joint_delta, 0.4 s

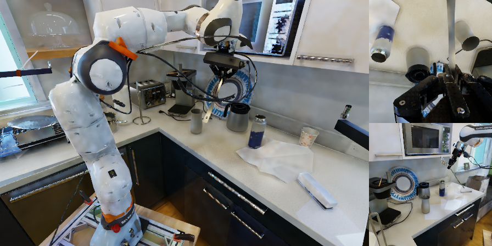R joints -34 -8 0 -96 18 106 -30, 527 -272 416, 42 7 -91, 10 99 12, 10. Camera -317 -402 626, 82 32 -47, 36 -93 0

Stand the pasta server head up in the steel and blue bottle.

R482532459523535537400490
